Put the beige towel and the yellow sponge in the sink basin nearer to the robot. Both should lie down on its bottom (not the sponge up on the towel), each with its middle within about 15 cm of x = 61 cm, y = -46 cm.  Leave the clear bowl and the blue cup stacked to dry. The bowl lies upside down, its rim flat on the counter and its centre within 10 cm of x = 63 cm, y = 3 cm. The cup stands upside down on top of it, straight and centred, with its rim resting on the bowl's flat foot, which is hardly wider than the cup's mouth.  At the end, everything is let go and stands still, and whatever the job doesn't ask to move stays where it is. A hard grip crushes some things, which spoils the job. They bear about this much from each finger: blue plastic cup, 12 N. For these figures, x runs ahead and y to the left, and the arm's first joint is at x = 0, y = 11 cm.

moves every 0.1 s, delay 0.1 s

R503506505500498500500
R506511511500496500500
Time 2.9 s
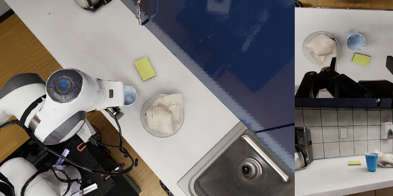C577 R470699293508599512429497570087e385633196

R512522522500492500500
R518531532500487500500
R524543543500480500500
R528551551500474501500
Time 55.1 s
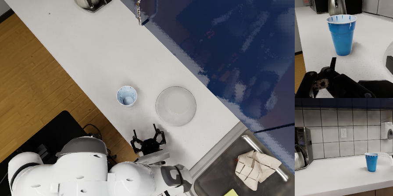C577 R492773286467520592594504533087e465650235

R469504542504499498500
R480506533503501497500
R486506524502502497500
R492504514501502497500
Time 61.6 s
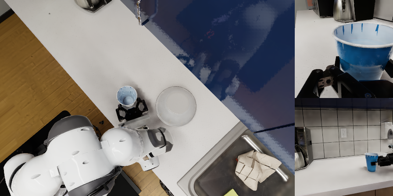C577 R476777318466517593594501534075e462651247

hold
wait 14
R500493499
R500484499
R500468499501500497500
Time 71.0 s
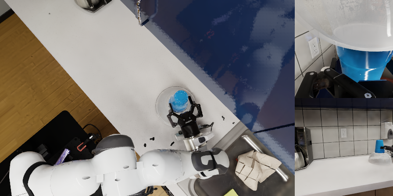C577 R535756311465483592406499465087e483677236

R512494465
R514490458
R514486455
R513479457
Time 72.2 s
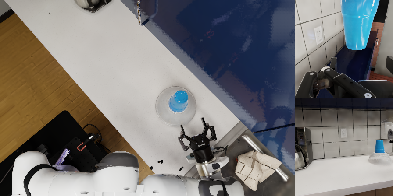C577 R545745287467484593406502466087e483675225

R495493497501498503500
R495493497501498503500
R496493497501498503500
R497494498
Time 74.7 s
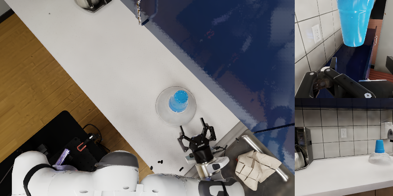C577 R544743286465483592406499465087e483674225

done
